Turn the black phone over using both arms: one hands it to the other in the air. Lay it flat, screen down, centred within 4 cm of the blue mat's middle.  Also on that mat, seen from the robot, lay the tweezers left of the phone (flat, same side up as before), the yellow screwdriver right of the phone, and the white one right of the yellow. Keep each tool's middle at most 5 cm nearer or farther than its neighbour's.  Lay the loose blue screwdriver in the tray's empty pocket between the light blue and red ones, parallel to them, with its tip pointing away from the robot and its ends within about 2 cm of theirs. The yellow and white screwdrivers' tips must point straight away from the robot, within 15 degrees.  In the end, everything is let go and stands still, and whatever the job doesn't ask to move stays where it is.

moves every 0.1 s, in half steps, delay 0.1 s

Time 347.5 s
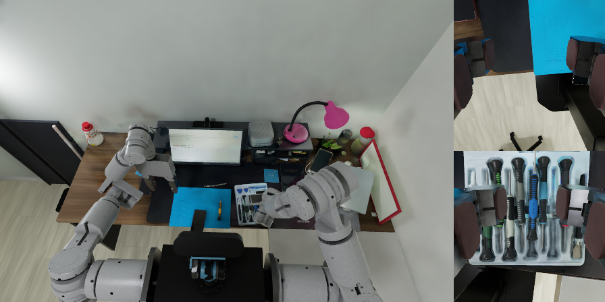C556 R534817380496595532600502505068e540641306 L419782384500600500599500484096e375737364

R498506521
R500506520 L500500500500500500507
R500506523
R500506523
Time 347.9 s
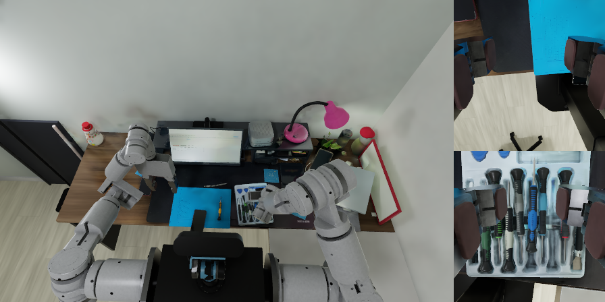C556 R534819384497595533600502505068e541643309 L419782384500600500599500484093e375737364

R500506520 L500500500500500500506
R500504517
R500504514
R500504514
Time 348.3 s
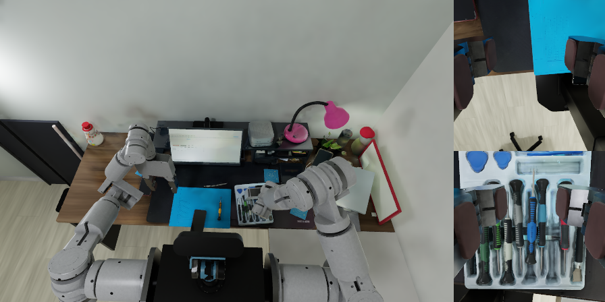C556 R534820388497595532600502505068e542644313 L419782384500600500599500484096e375737364

R500504514
R500504511
R500502508
R500502508
